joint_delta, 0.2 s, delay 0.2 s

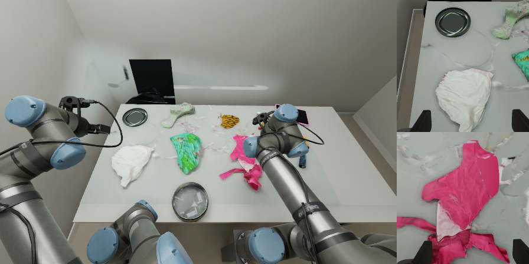R joints -80 -77 -119 -63 86 -18, 455 -382 234, 24 -2 -97, 44 -89 13, 88. L joints -45 -54 -110 -85 71 40, 378 372 416, 49 -1 -87, 1 -100 2, 88. Camera -55 -34 976, 62 -2 -79, 0 -100 2

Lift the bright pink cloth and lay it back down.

R462356453592522280500
